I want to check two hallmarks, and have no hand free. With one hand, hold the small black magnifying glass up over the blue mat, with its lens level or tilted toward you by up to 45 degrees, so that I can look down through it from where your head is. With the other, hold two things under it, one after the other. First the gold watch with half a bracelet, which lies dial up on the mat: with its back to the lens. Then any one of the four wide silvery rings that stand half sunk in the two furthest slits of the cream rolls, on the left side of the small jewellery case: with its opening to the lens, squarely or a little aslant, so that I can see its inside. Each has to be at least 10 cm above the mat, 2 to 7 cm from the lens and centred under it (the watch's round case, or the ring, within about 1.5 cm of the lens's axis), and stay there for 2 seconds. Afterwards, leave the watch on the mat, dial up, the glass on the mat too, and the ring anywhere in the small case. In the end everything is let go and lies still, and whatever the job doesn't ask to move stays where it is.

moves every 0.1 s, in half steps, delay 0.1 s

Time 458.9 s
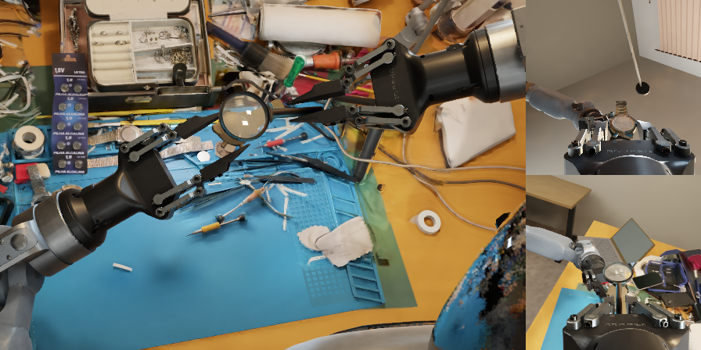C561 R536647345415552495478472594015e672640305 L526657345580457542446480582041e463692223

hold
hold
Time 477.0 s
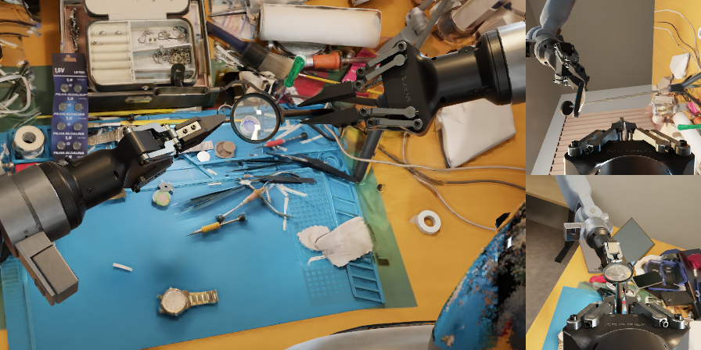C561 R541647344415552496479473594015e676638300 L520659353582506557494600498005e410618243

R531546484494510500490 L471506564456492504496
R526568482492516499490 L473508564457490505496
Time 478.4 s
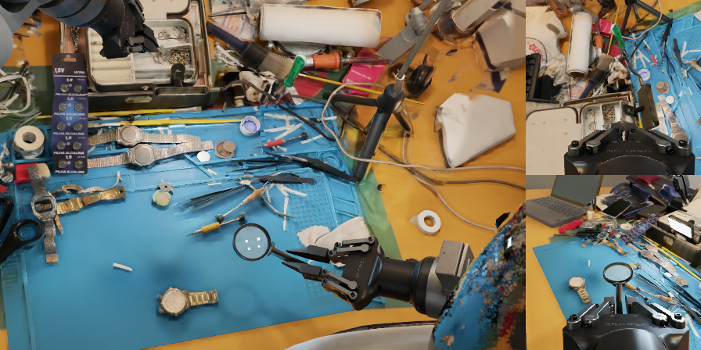C561 R551720330422553534538496592015e684641271 L503700400544585528510527404005e428643297

R505586488494516504490 L489566535483488507496
R505574486494510502490 L494552526492492503496e528520522
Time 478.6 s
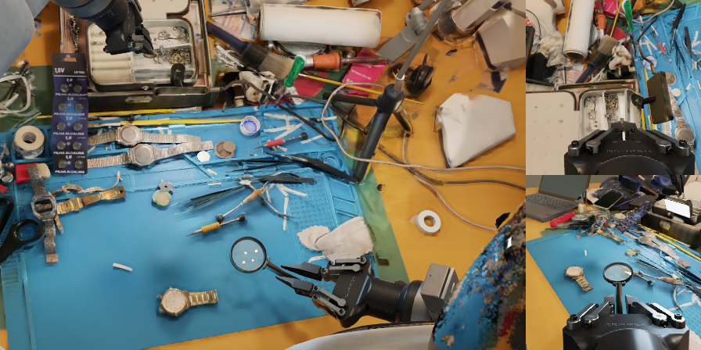C561 R551729328424553538544499590015e682647269 L502707404541588524513521403005e433644303

R504544498 L493538513
R502532496 L504528506
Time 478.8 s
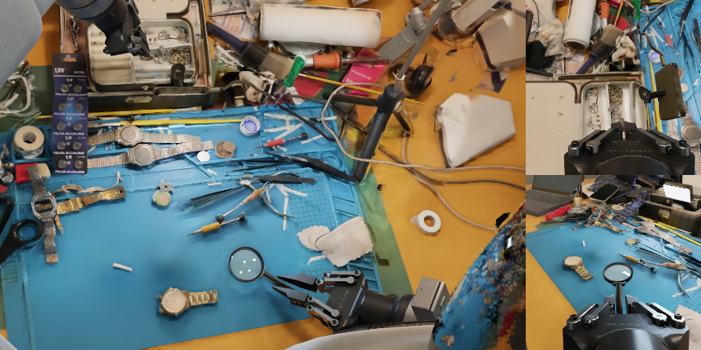C561 R551734328424552539546500589015e681650268 L501712405540589523515519403005e435646304

R500514502 L502514506
R498510498 L504508504
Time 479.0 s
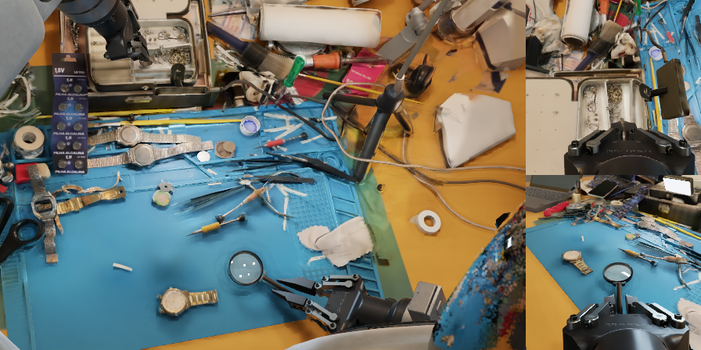C561 R552735329425552540546500589015e681651268 L501714406540589524515519403005e435647304

R498504498 L504502504
L504500502
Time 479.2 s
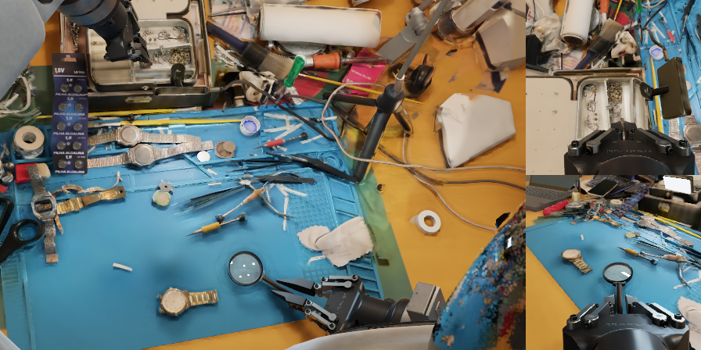C561 R552736328425552540546500589015e680651268 L501715406540589524515519403005e435647304

L504498502
L504498502
L504498502
L504498502
L502498502
hold
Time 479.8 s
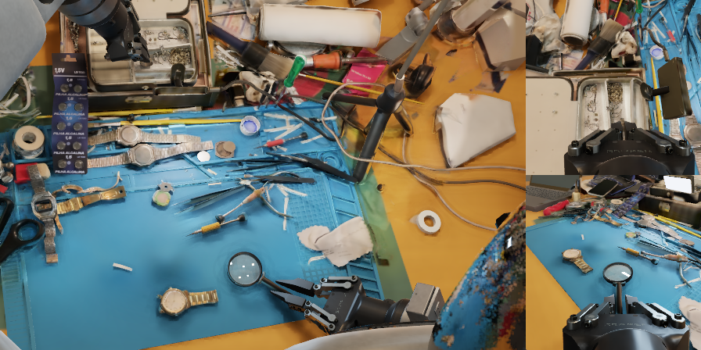C561 R551736328424552539546500589015e680651268 L501714406540589524515519403005e436647305

hold
hold
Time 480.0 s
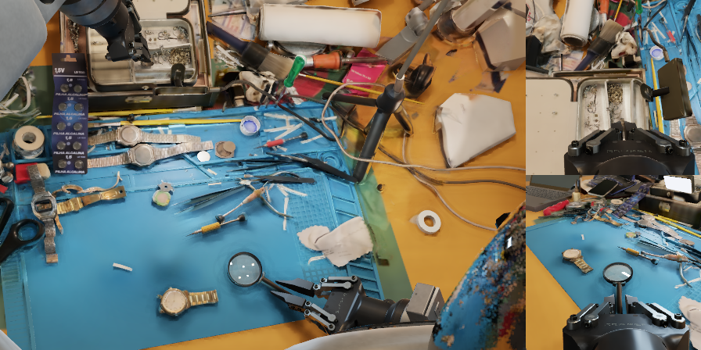C561 R551736328424552539546500589015e680651268 L501714406540589524515519403005e436647305

R500500500500500500520 L500498502500500500514
R500500500500500500520 L500498500500500500510
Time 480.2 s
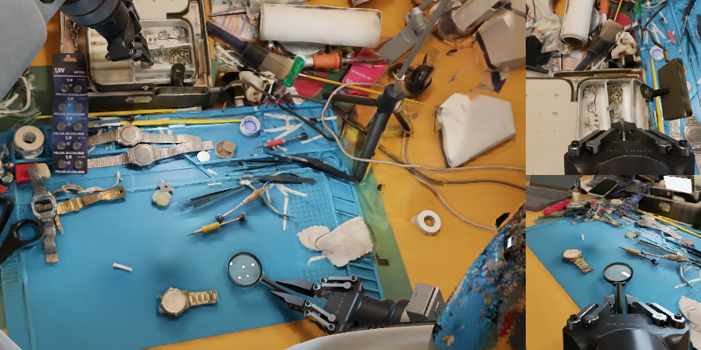C561 R551736328424552539546500589017e680651268 L501714406540589524515519403006e436647305

R506482496500500500517 L498482496500500500507
R515466493500500500506 L497464492
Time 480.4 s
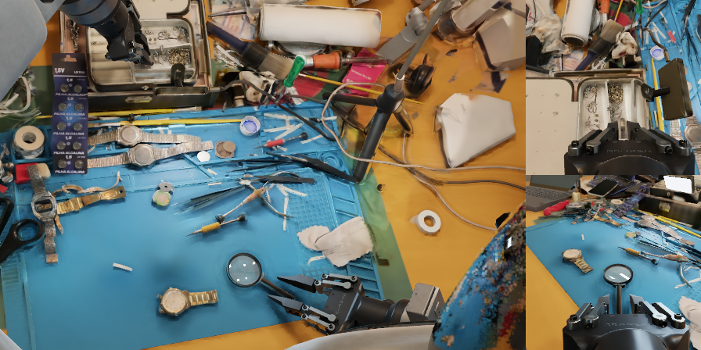C561 R552735328424553539546500589033e681649268 L501714406539589523515519403014e435647304

R525442490500500500519 L487440489502500498538
R531428486500500500518 L481430482502502498538
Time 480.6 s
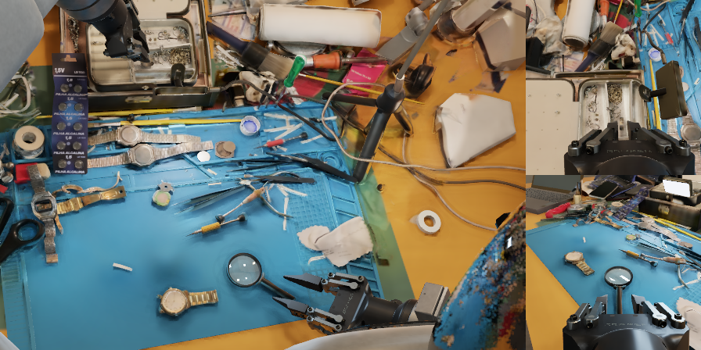C561 R554730327425553539546501589038e683644268 L500709405540589523515519403024e433645303

R535420483502500500513 L468424477502500500528
R536420479 L466422477502500500509
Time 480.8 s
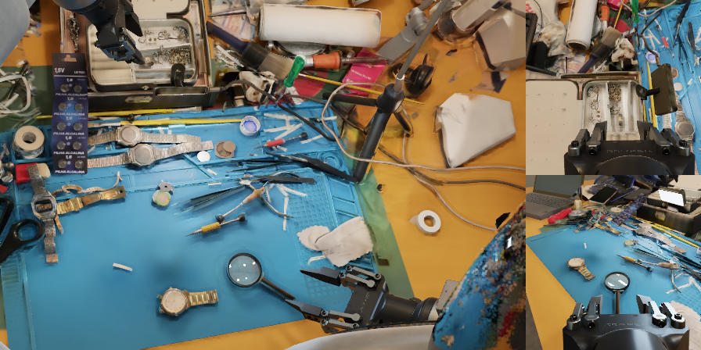C561 R558722325425552539546500589050e686634268 L497701402540589524515519403050e431642301

R528440482 L471440482
R517458487 L483458489e481464488
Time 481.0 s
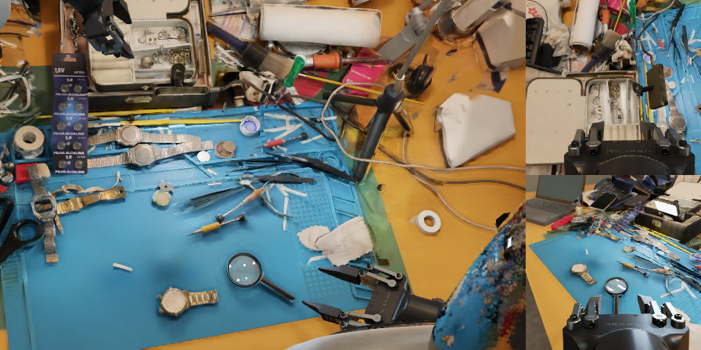C561 R562716323424552539546500589051e687624268 L493695401540588525515520403051e428639299

R508480495 L495482492e488474495
R502492500 L494494498
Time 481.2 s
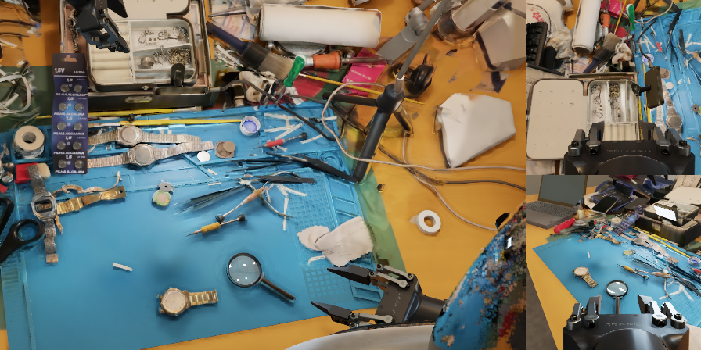C561 R563714322424552539546500589051e688621269 L492692400540588525515520403051e427637299

L500502496
L500502496
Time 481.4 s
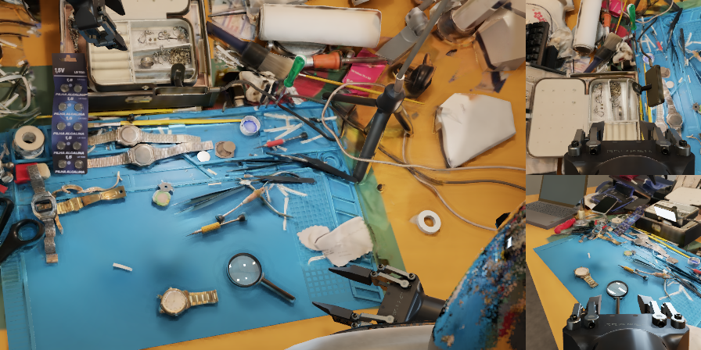C561 R562714322424552539546500589051e688620269 L492692400540588525515520403051e426636298

hold
hold
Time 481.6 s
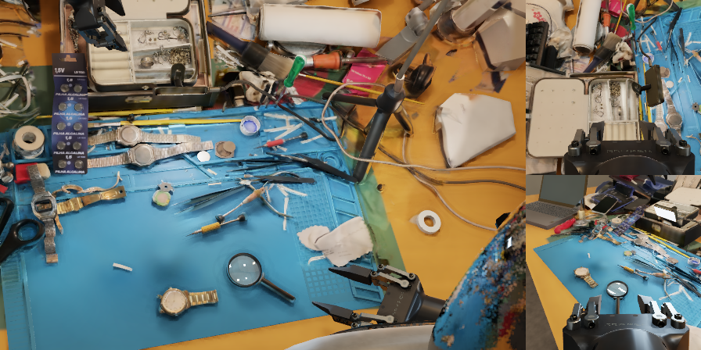C561 R562713322424552539546500589051e688620269 L492692400540588524515520403051e426636298

hold
hold
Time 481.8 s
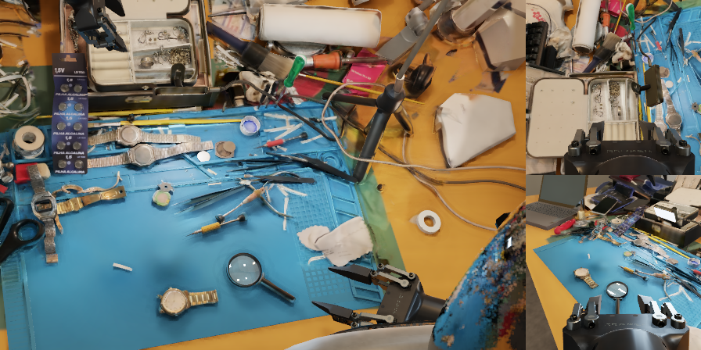C561 R562713322424552539546500589051e688620269 L492692400540588524515520403051e426636298

hold
hold
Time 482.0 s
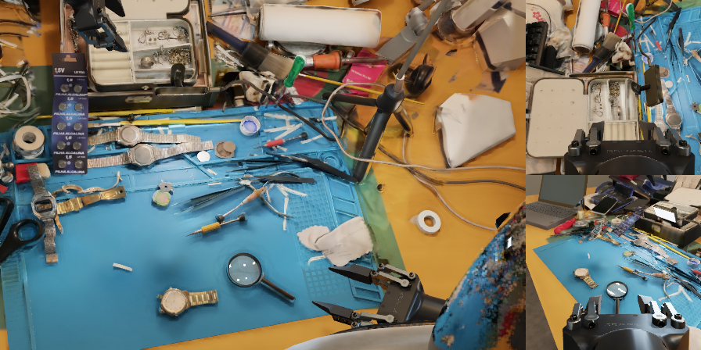C561 R562713322424552539546500589051e688620269 L492692400540588524515520403051e426636298

hold
hold
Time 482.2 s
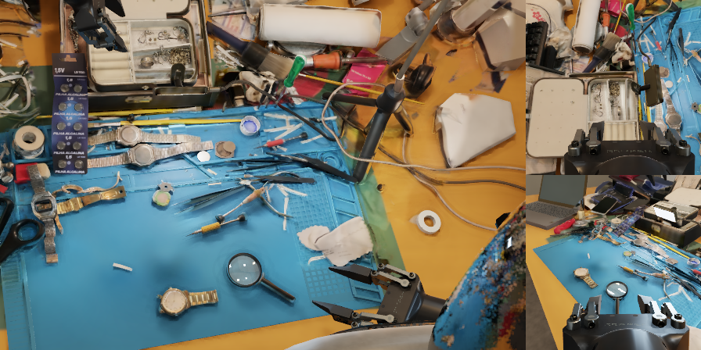C561 R562713323424552539546500589051e688620269 L492692400540588524515520403051e426636298

hold
hold
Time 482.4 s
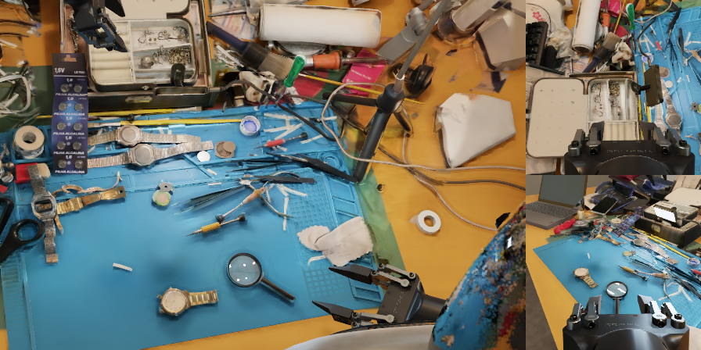C561 R562713323424552539546500589051e688620269 L492692400540588524515520403051e426636298

hold
hold
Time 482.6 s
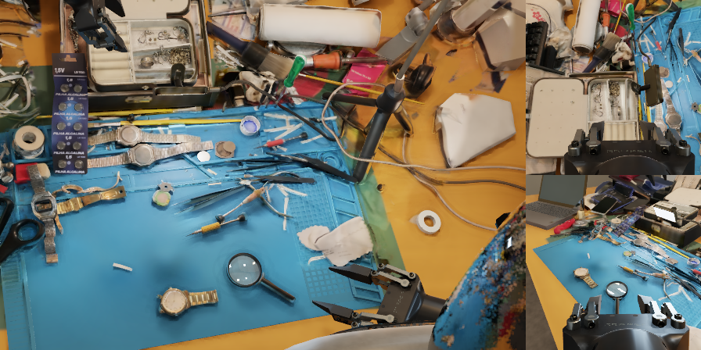C561 R562713323424552539546500589051e688620269 L492692400540588524515520403051e426636298

hold
hold
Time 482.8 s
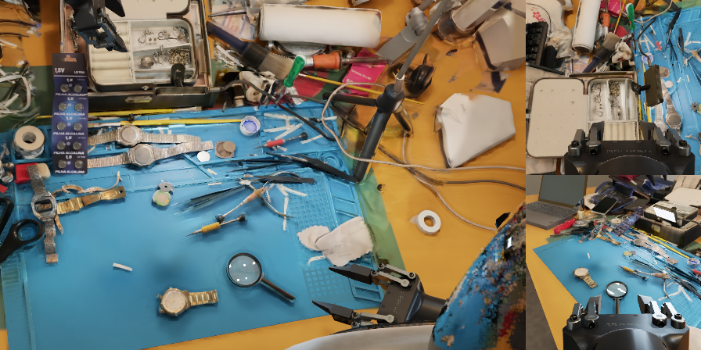C561 R562713323424552539546500589051e688620269 L492692400540588524515520403051e426636298

done
